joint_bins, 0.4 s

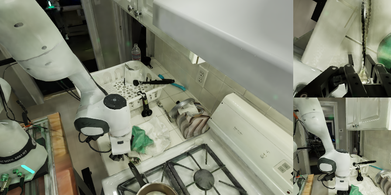R joints -19 12 -5 -154 0 166 40, 365 -165 14, -2 0 -100, 88 47 -2, 23. Camera 291 -523 712, 34 64 -69, 88 -47 0

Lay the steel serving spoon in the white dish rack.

129 127 124 128 124 125 130 62
